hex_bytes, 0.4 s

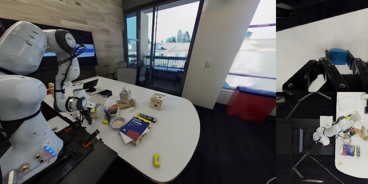R -464 617 632, -2 100 3, -71 -3 70, 36. Camera 655, 0 44 90, 100 1 0

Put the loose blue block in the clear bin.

74498837E7887EC8D6BE2
